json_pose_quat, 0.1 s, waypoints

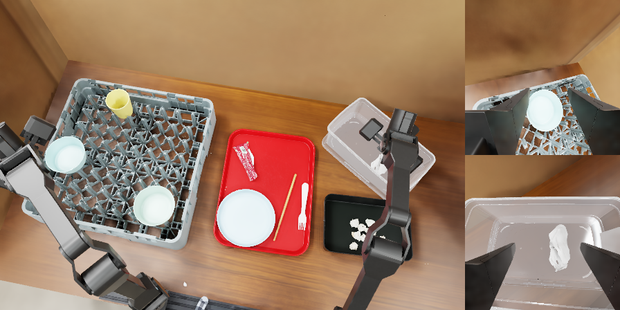R 570 -355 140, 50 -26 -83, -56 -83 -8, 86. L 296 632 304, 46 61 -65, 89 -33 32, 50. Camera 22 31 1158, 38 7 -92, 19 -98 0
{"right": {"position": [0.570, -0.355, 0.140], "rotation": [0.048, 0.911, -0.291, 0.289], "gripper": 0.086}, "left": {"position": [0.296, 0.632, 0.304], "rotation": [0.103, -0.707, -0.570, -0.406], "gripper": 0.050}}

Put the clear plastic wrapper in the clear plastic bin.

{"right": {"position": [0.579, -0.292, 0.200], "rotation": [0.018, 0.909, -0.215, 0.356]}, "left": {"position": [0.295, 0.631, 0.305], "rotation": [0.102, -0.707, -0.569, -0.408]}}
